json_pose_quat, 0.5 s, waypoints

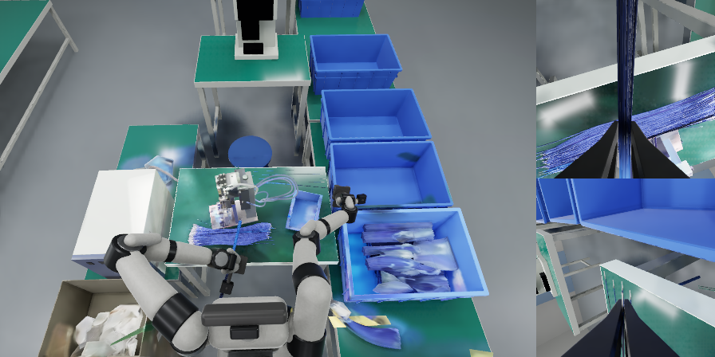R 599 -393 67, 79 -6 -60, -60 9 -80, 1. L 256 92 98, 28 20 -94, 18 95 25, 10. Camera -90 -46 1288, 53 -2 -85, -3 -100 0
{"right": {"position": [0.599, -0.393, 0.067], "rotation": [0.310, -0.593, 0.671, -0.319], "gripper": 0.001}, "left": {"position": [0.256, 0.092, 0.098], "rotation": [0.130, 0.108, 0.979, 0.115], "gripper": 0.010}}

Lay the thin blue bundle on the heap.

{"right": {"position": [0.599, -0.393, 0.068], "rotation": [0.310, -0.593, 0.671, -0.320], "gripper": 0.000}, "left": {"position": [0.305, 0.093, 0.093], "rotation": [0.142, 0.387, 0.900, 0.139], "gripper": 0.004}}
